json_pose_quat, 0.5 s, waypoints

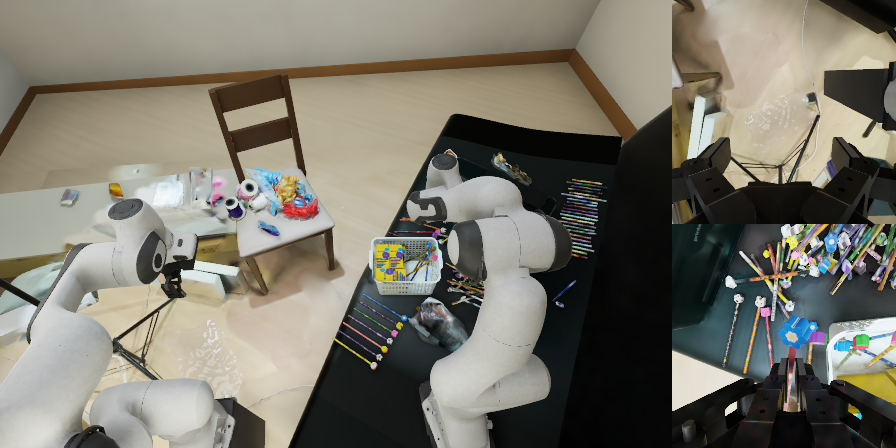R 603 -428 250, 11 -14 -98, -96 24 -14, 6. L 327 368 432, -2 -1 -100, -100 1 2, 85. Camera -155 -43 1369, 56 -2 -83, -7 -100 -3
{"right": {"position": [0.603, -0.428, 0.250], "rotation": [0.002, -0.609, 0.788, -0.089], "gripper": 0.006}, "left": {"position": [0.327, 0.368, 0.432], "rotation": [0.011, 0.703, -0.711, -0.002], "gripper": 0.085}}

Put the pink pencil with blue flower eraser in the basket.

{"right": {"position": [0.524, -0.362, 0.287], "rotation": [-0.108, -0.621, 0.771, -0.089], "gripper": 0.000}}
